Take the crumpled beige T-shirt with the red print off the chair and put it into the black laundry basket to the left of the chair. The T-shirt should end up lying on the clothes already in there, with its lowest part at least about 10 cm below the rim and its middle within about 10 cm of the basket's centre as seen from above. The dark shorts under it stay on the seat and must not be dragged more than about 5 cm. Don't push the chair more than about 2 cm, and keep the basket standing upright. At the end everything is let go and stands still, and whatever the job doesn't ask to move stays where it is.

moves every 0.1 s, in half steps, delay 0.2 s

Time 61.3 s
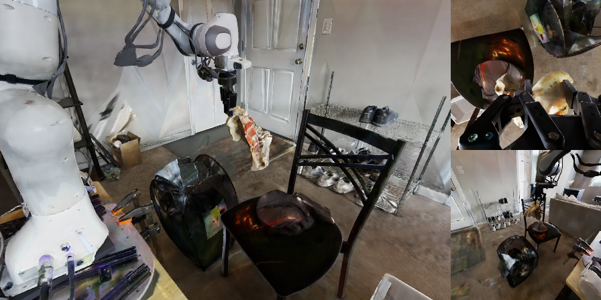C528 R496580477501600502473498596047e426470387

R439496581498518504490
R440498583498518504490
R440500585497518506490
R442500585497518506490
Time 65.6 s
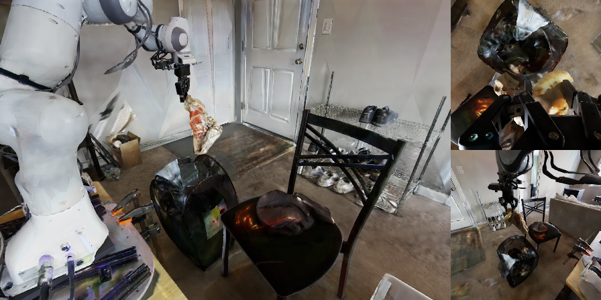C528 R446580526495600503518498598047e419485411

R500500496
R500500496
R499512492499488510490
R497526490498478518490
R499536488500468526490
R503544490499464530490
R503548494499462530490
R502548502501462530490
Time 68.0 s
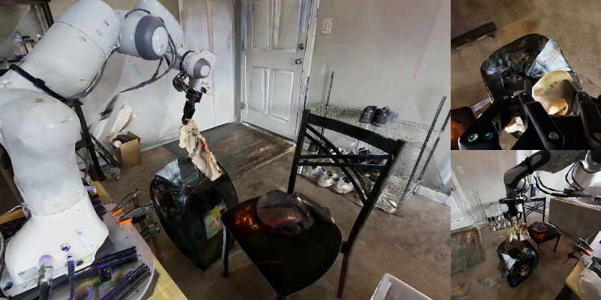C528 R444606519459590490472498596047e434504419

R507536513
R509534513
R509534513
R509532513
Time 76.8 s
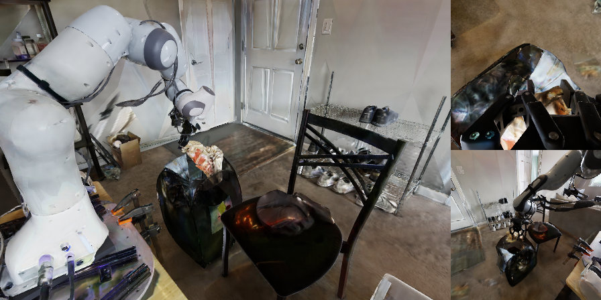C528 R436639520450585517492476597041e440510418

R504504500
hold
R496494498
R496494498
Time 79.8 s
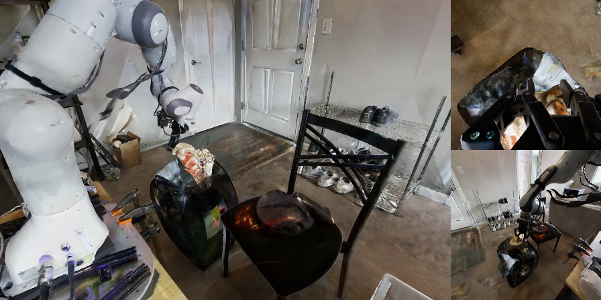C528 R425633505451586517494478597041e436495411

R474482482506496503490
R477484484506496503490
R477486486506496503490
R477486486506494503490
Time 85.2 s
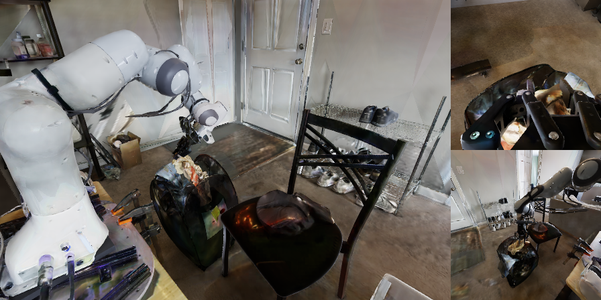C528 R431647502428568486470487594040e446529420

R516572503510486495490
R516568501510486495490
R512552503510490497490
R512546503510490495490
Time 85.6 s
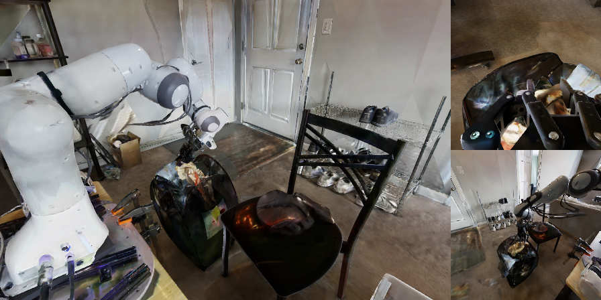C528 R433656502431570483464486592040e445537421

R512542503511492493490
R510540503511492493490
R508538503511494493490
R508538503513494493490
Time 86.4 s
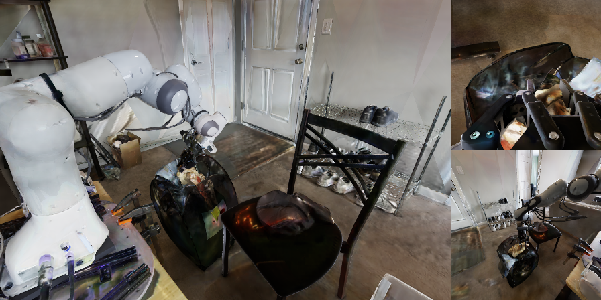C528 R435663500435574481459487590040e444541422

R504540500514494497490
R504538502514496497490
R504536504512496497490
R504536504512496497490
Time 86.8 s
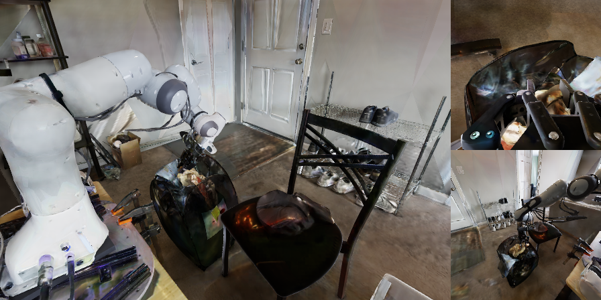C528 R435664500436575481457487589040e444541422

R504536504512496497490
R506534505512498497490
R506532505512498497490
R508530505510498497490
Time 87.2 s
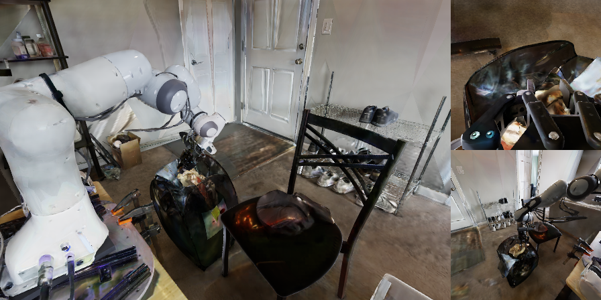C528 R435664500436575481456486589040e444541423

R508530505510498497490
R508530505510500497490
R508530505510500497490
R508528505510500497490
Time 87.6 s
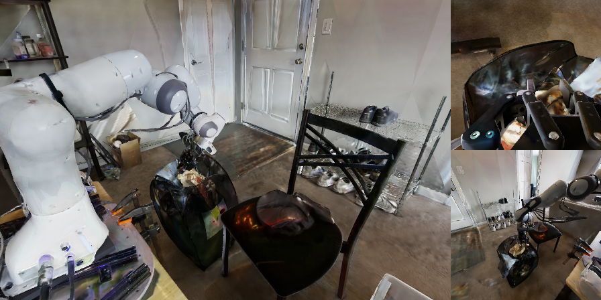C528 R435665500437575481456485588040e444541423

R508526505508500497490
R508526505508500497490
R508524505508500497490
R508524505508500499490
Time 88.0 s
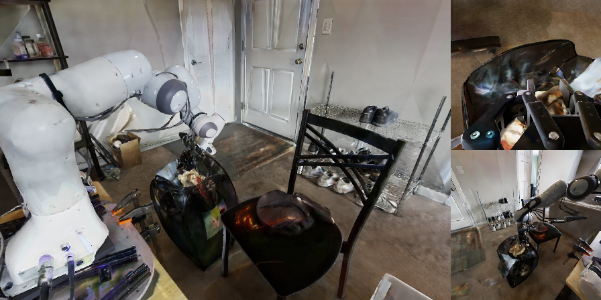C528 R435665500437575481456485588040e444541423

R508524505508500499490
R508524505508500499490
R508524505508500499490
R508522505508500499490
R508522505508500499490
R508522505508500499490
R508522505508502499490
R508522505508502499490
R501532494509498487490
R491544483512494475490
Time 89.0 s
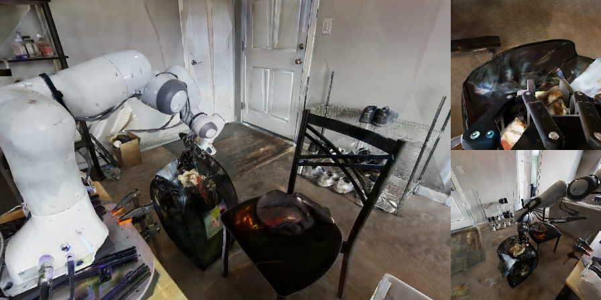C528 R435666500437575481455484588040e443540423

R485552471513490463490
R481554460512488455490
R491538463509490465531
R507524470506494474531
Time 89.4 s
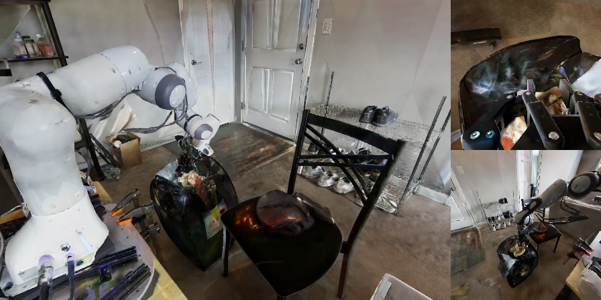C528 R430671498448583483450486586040e441536424

R520510480505498484531
R518496481501500494522
R511486485500502498513
R505480490
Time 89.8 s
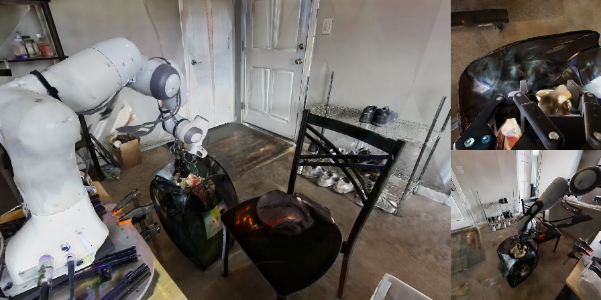C528 R432676496456588484447489584069e438531425

R499480492
R497484494
R494490495
R494498497
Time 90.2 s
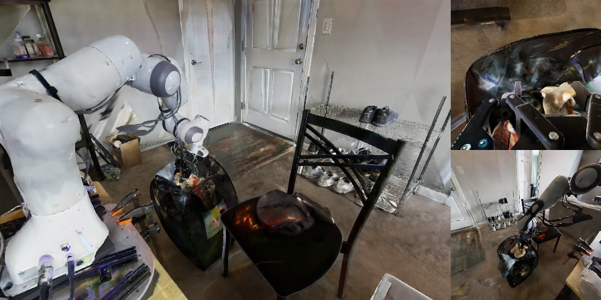C528 R432674495456588484447489584071e439530425

R494502499
R496504504
R495504506
R509460513503500492500
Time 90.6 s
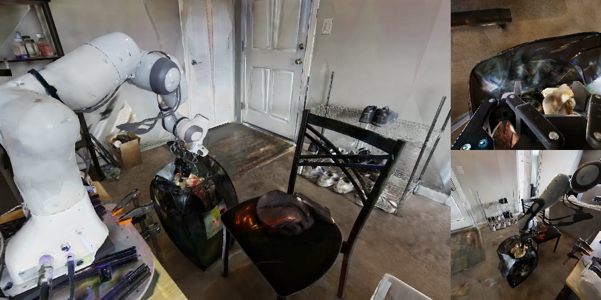C528 R432673494456588484447489584071e439528424

R520416518505500484500
R526374518506500476500
R525346514504500472500
R517342508507500464500
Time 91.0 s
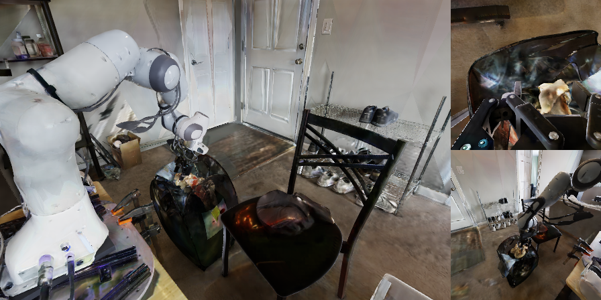C528 R434667498459590487447488584071e438522423

R512352499510502457500
R509364493512502451500
R505370488513502447500
R503366488515504447500
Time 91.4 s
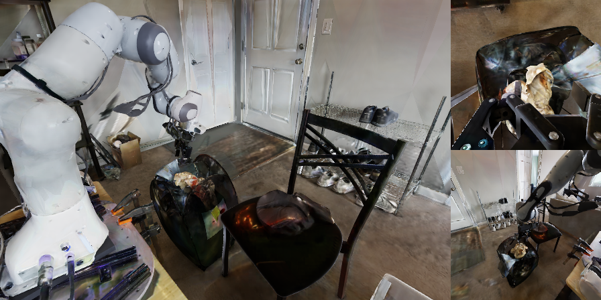C528 R437645502475597494445491583071e431503419

R503360490517504447500
R503394490511504463500
R503432488506504478500
R507468489503504490500
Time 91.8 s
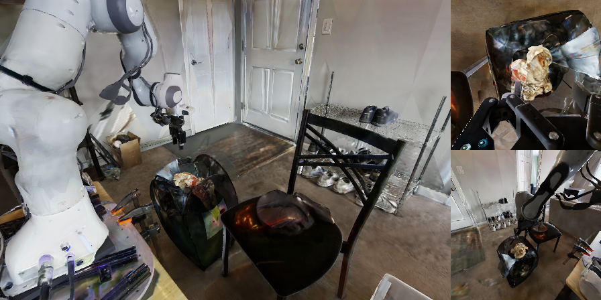C528 R437627502499600501444498583071e419488413

R515492493501504494500
R516500499501502494500
R510500505
R503498508
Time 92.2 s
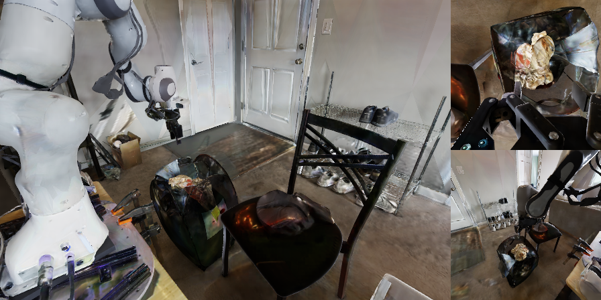C528 R438624500502600502445500583071e415483410

R497498510
R497498508
R499498506
R504498504
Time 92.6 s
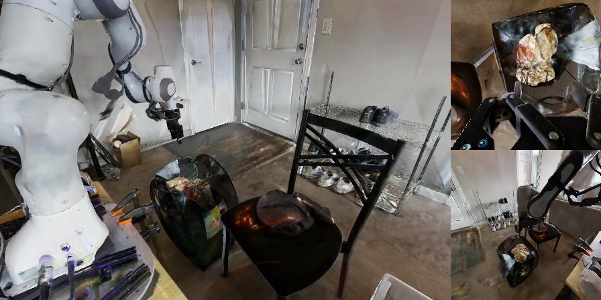C528 R437623500504600502445500584071e415483410

R506498505
R504498504
R502500504
hold
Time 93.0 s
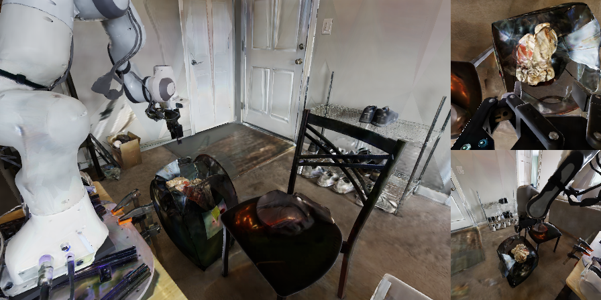C528 R438623501504600503445500584071e414483410

hold
hold
hold
hold
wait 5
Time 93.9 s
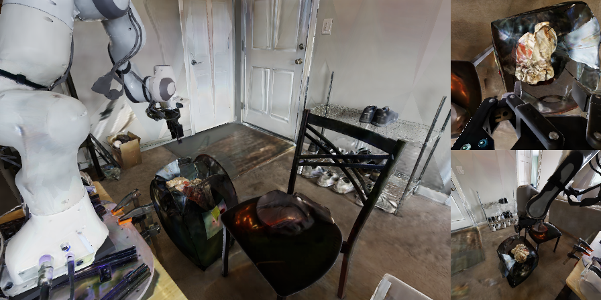C528 R438623501504600503445500584071e414483410

hold
hold
hold
hold
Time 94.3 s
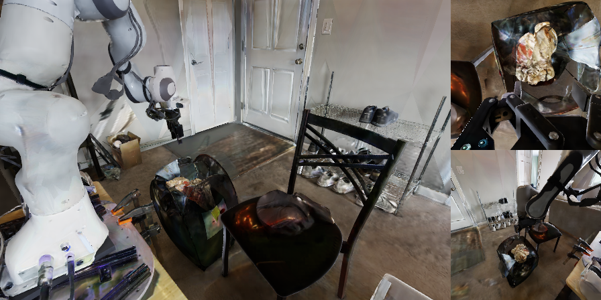C528 R438623501504600502445500584071e414483411

hold
hold
hold
hold
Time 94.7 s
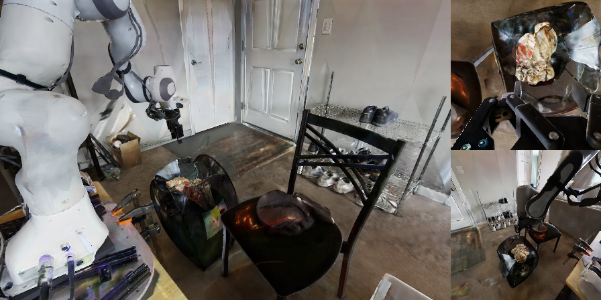C528 R438623501504600502445500584071e414483411

hold
hold
hold
hold
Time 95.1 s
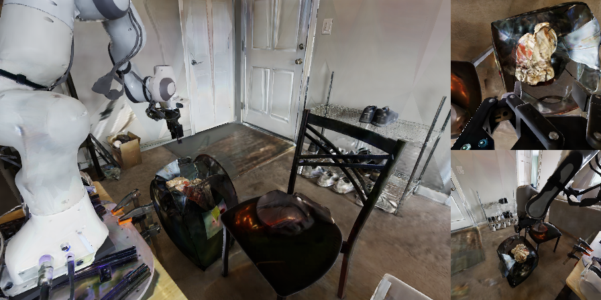C528 R438623501504600502445500584071e414483411

hold
hold
hold
hold
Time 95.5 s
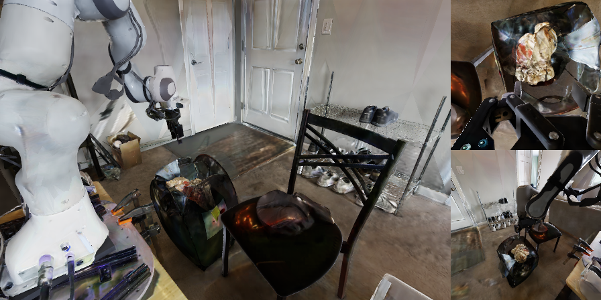C528 R438623501504600502445500584071e414483411

done
